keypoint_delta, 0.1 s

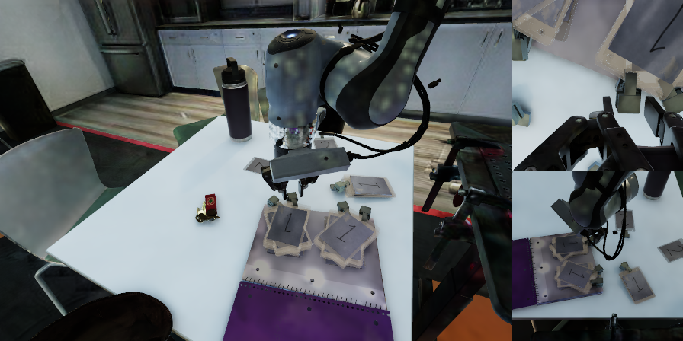R 57 413 440, 4 99 10, -99 5 -13, 36. Camera 467, -5 61 79, 100 7 0

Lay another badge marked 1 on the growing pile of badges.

R501497500496500500505500502
